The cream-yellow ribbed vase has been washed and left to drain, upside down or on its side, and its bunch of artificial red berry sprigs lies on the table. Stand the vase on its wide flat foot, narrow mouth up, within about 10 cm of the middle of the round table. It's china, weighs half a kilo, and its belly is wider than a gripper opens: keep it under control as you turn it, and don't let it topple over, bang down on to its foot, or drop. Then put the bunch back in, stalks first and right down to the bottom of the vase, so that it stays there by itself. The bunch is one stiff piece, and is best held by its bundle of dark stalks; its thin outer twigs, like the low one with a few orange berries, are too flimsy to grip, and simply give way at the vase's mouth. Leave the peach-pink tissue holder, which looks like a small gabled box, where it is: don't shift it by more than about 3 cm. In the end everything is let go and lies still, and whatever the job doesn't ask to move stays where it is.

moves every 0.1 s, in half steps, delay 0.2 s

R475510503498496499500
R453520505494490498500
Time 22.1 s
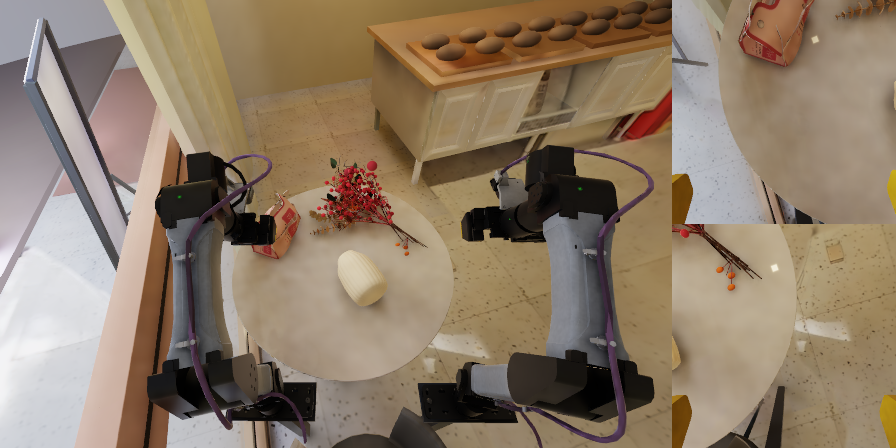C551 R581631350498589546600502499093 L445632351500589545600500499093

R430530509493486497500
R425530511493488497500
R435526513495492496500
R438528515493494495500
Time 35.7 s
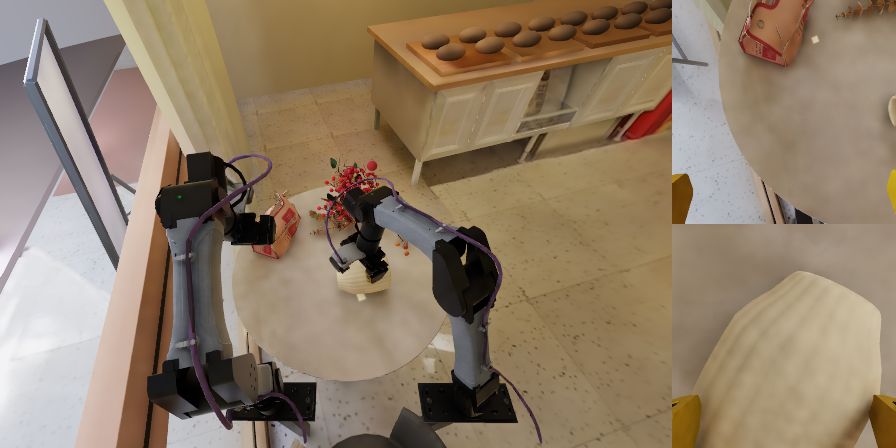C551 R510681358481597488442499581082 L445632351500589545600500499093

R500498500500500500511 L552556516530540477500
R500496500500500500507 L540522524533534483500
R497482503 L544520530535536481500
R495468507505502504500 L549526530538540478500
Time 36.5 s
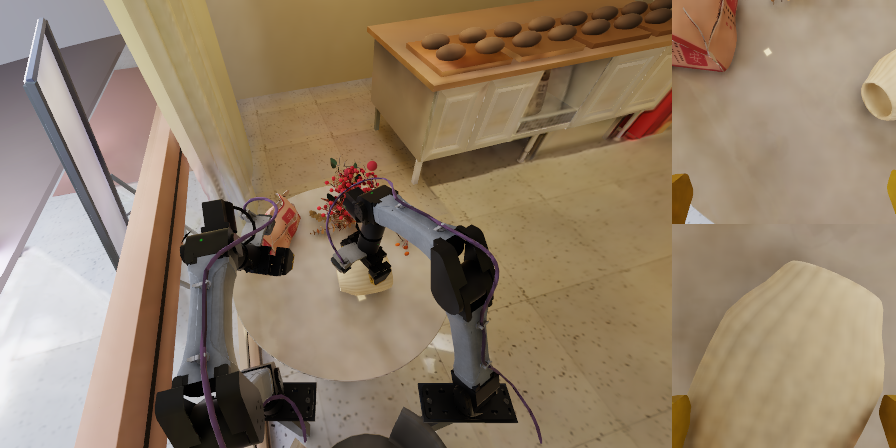C551 R512682358484598486441502581093 L455654350527583550595485473092

R500438504508506507500 L546522520533536481485
R514434508511508511500 L551522524538540478485
R512436509511508511500 L542518519533534481492
R516430519516520515500 L545522517534536479485
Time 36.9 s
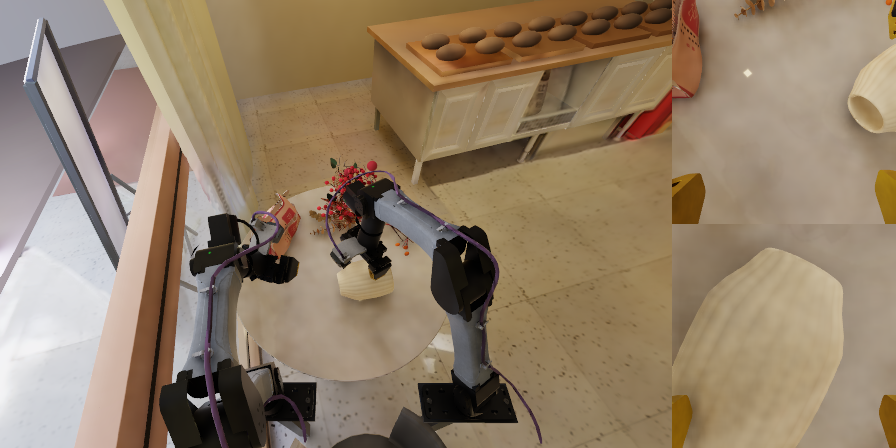C551 R512677359483598488441500581093 L460661351539576552590481461081

R520426527517532517500 L547528523537538476485
R514428520517528517500 L541526516530532479492
R517430528517536522500 L545532516528536479485
R517434534517542524500 L550528521535540477485
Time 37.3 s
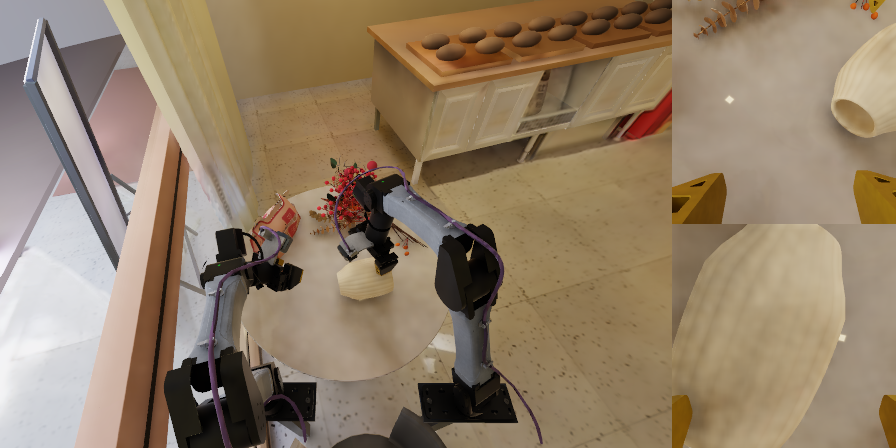C551 R518676363482598490449500586093 L467670352555566552580478444059

R505442526517536522500 L543522517530534479493
R507444531517540524500 L548530510530538477485
R508446533516542525500 L556528515537542476486
R499444530516536525500 L549522511532536478492
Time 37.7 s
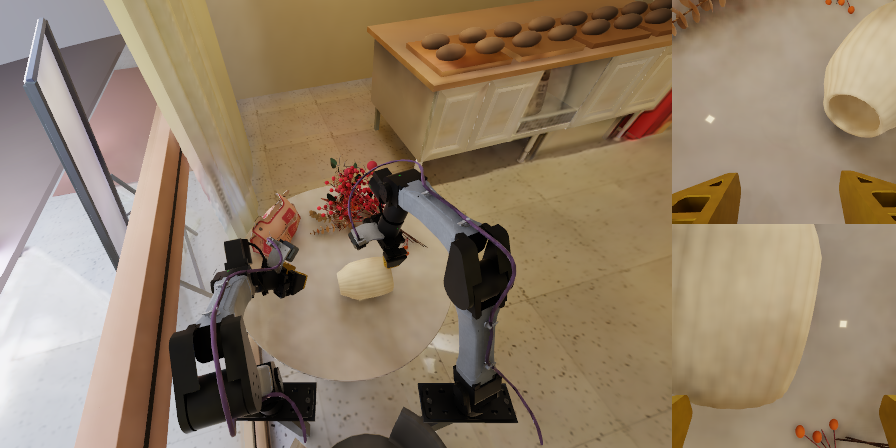C551 R524674368480598496464497593093 L471679354566557549570476433042

R507444537517540528500 L550524509528532479493
R507444542516544530500 L551516513531530480494
R513444548516550532495 L543510510526526482500
R519444555517554533495 L530500501518518486500
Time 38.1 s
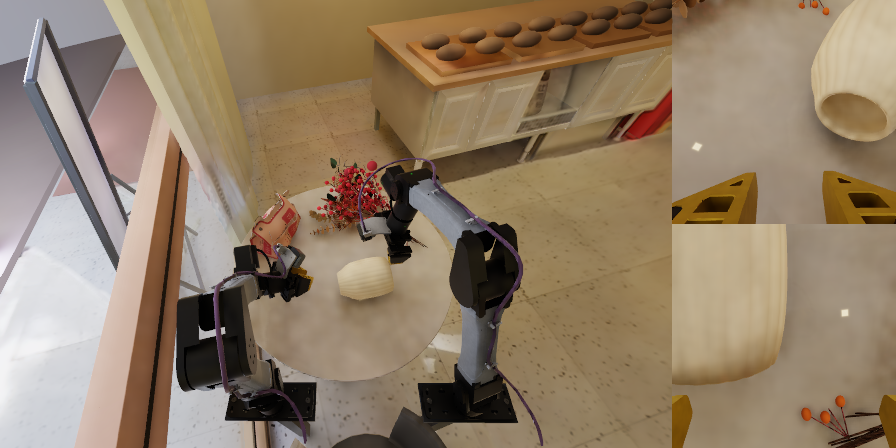C551 R530675373477597500481495598093 L476686356576548544559478422027

R521448557517554533492 L517482500517512489500
R518452559517554533492 L513482499513510490500
R517454562517554533492 L514486492508510490500
R517458567517554533492 L514490491505510491500
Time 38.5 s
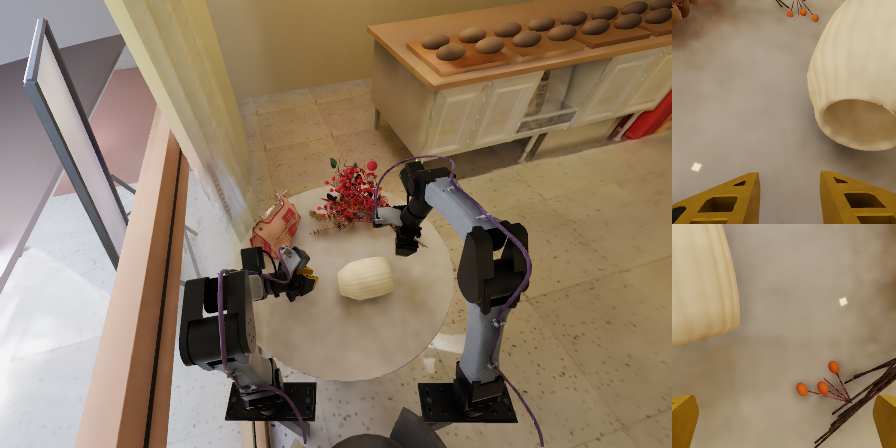C551 R539676380473596508507494600084 L479689358580542543554481418026

R517464571515552534492 L513494490503508493500
R518474576512552535492 L510498491500506496500
R500476560512538530492 L507500494
R493484562511532528492 L503502497
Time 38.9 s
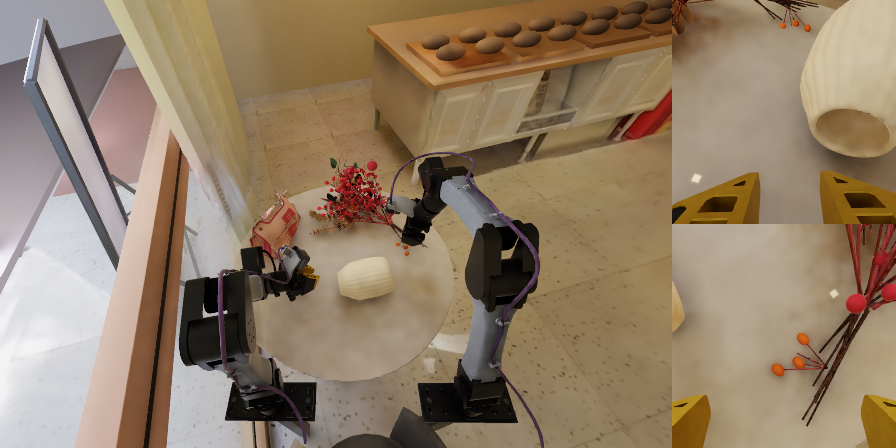C551 R548675388470594518533493594072 L481687358582539541551483415026

R487478561513528527492
R488476564515528527492
R491470563516526525492
R484468558517520524492
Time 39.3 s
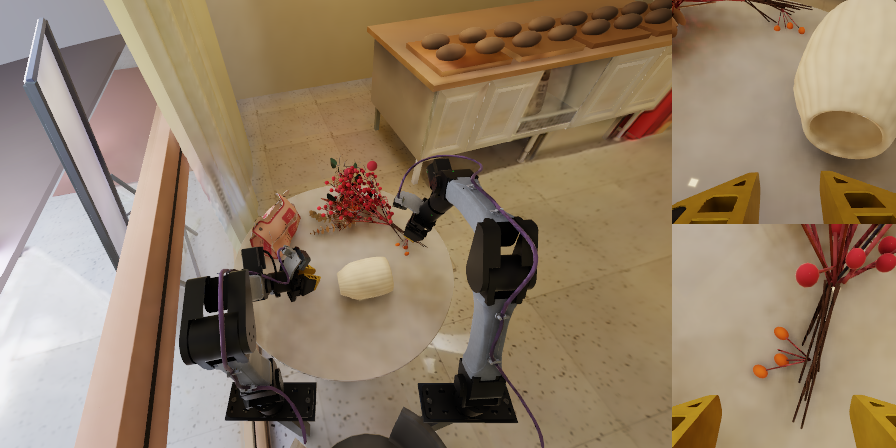C551 R551679392468593520547497588062 L481687357583538540549483415026

R474466554517514522492
R470468549515510521494
R469468546516510519500
R470468544516508519500
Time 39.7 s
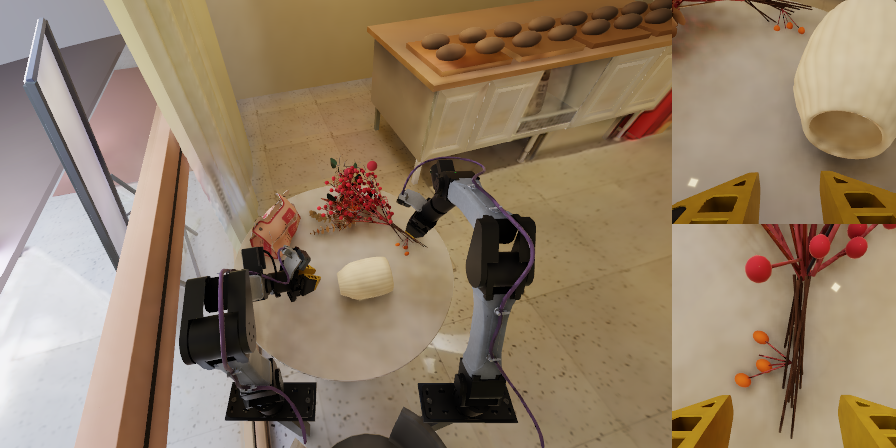C551 R554683396467592522556500583049 L481687357583538540549483415026

R472466545516508519500
R472468545516508519500
R473464543517506517500
R472458538517506517500
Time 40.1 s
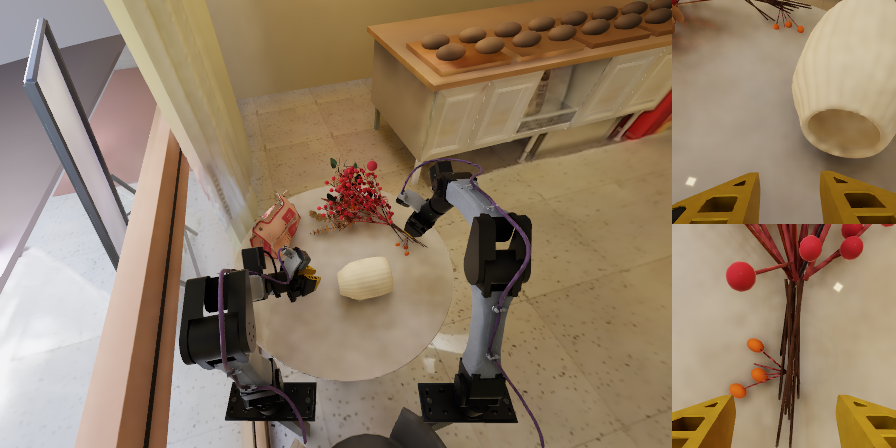C551 R554685398466591522558502581047 L481687357583538540549482415026

R473454537518504515500
R474452535519504516500
R472452532518504515500
R472454532518504515500
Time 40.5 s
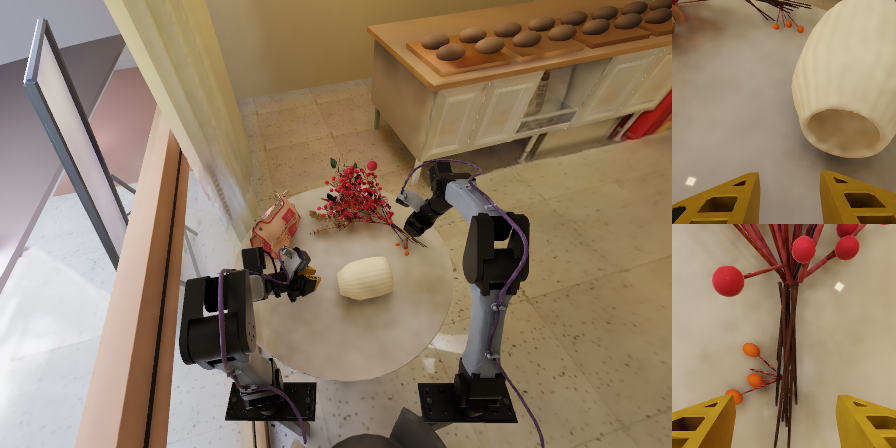C551 R553686399466591522560503580047 L481687357583538540549482415026

R476456527516502515500
R479462520513500510500
R485472511509498505500
R492478503506498502500
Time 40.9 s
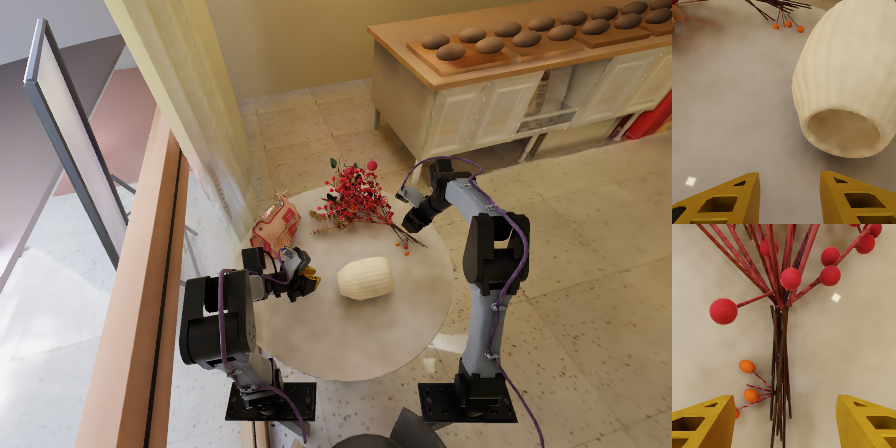C551 R552684402462588527561503579047 L481687357583538540549482415026

R497482501
R498488499
R499488497
R501488498
